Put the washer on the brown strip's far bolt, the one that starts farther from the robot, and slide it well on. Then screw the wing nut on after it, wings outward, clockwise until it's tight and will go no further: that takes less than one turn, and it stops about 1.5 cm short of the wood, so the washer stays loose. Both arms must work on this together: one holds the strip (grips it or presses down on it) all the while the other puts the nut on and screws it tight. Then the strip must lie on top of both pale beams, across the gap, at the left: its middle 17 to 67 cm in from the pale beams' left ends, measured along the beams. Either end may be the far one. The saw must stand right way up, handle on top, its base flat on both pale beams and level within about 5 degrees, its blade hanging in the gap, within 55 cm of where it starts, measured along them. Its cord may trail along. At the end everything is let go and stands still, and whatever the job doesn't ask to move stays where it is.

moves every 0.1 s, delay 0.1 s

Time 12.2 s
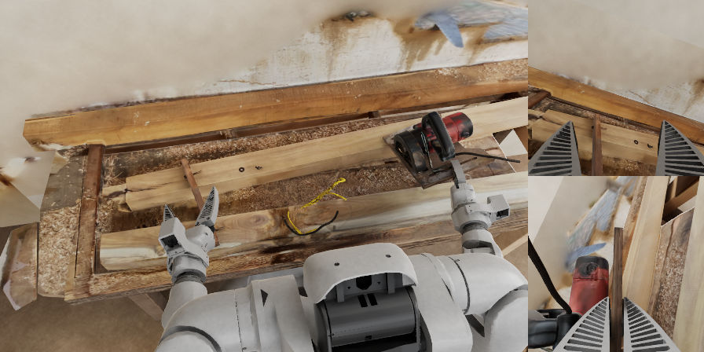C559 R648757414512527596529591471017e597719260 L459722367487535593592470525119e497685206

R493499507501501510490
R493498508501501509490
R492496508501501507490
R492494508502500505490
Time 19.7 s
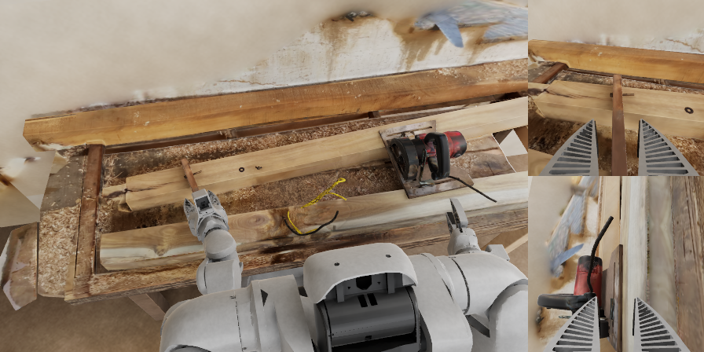C559 R647773386510532594509594467050e593709244 L455766389467559573592501540060e480720243

R502504496 Le495500500
R502504496
R502504496
R501503497
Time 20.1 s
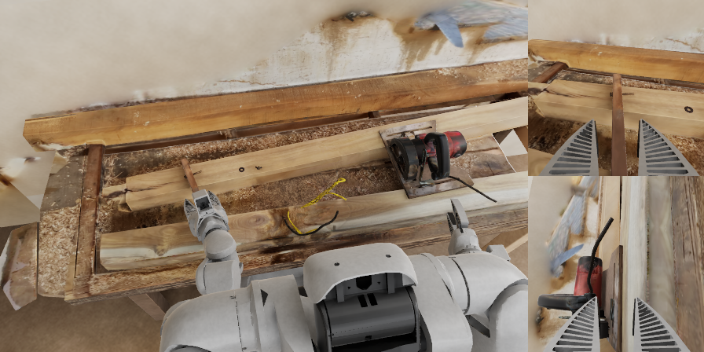C559 R647773386510532594509594467050e594709243 L455766389467560573592501540060e479720243

R501503498
R501502498
R500502499
hold
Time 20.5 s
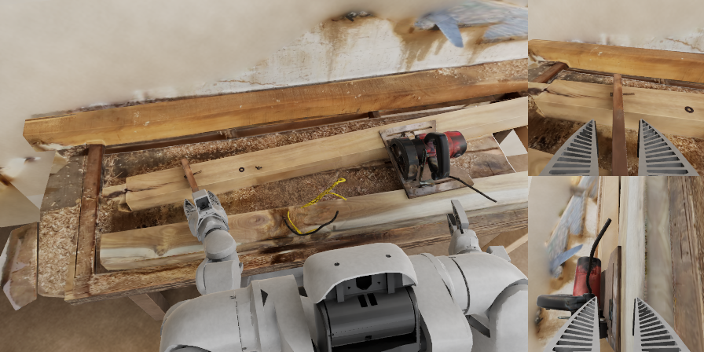C559 R647773385510532594509594467050e594709243 L455766389467560573592501540060e479720244

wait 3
R490494498499495498500 L499503505
R480488495498491496500 L497507509
R461481494497483493500 L495513516500499500500
R450478494496477491500 L495516521
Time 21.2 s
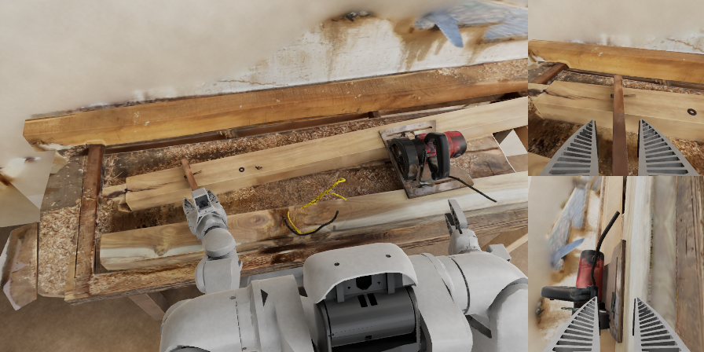C559 R642770384504533594514593466050e596706241 L453767392466559573591502541060e478721246

R444481502497476492500 L494516523
R443486510499477494500 L493516523
R443490519501478496500 L495515521
R442491523502478496500 L496514519
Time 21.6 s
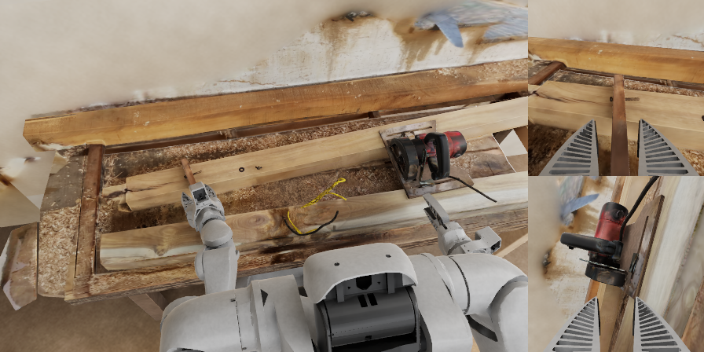C559 R622764386479537591532590471050e607703238 L450773400465559573591502542060e477724253

R443491529503479497500 L497510513
R444492530504480498500 L499506509
R446494531505480498500 L501503504500500499460
R447494532505480498500 L502502502500500499460
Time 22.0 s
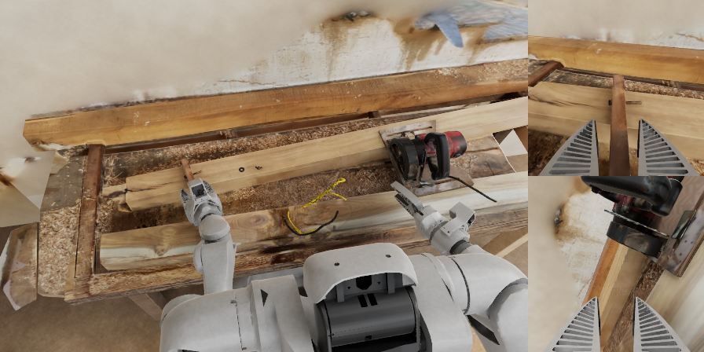C559 R597762397454534582542590486050e618708251 L448776404465559573591502542041e476725257

R447494532505479496500 L502502500500500500460
R447494532505479494500 L502502500499501500474
R447494530506478491500 L502502500499501500474
R447494529507477489500 L502503499499500500474
